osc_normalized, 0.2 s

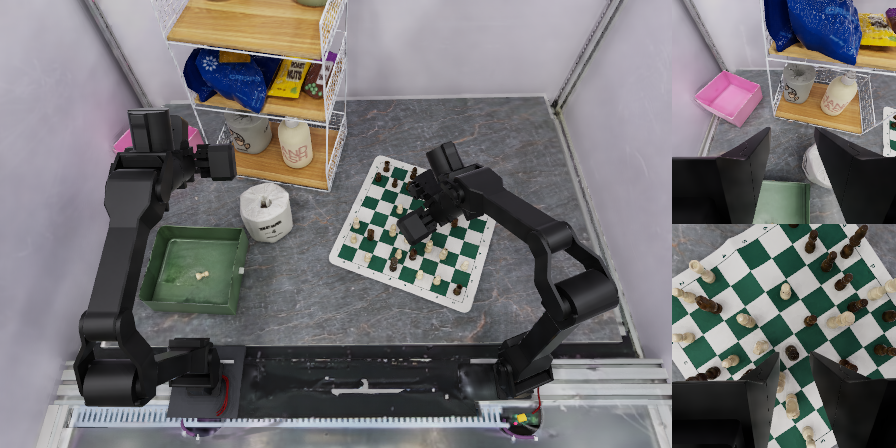R 334 -161 77, 28 19 -94, 56 -83 1, 27. L 353 307 286, 76 2 -64, 3 -100 0, 39. Camera -172 13 946, 49 3 -87, 1 -100 -3

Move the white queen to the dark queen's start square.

[0.069, -0.022, 0.000, 0.001, 0.000, 0.004, 0.37, 0.000, 0.000, 0.000, 0.000, 0.000, 0.000, 0.07]
